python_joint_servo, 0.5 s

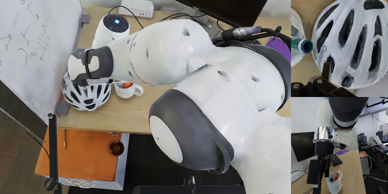R joints 29 46 6 -97 20 158 -1, 600 436 187, 12 33 -94, -27 92 29, 87. Camera 101 256 965, 46 -1 -89, -2 -100 1
arm.servo_j([0.508, 0.799, 0.107, -1.685, 0.356, 2.751, -0.012])
arm.gripper.move(0.087)

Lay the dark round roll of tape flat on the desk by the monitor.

arm.servo_j([0.809, 0.567, -0.138, -2.047, 0.301, 2.828, 0.340])
arm.gripper.move(0.088)
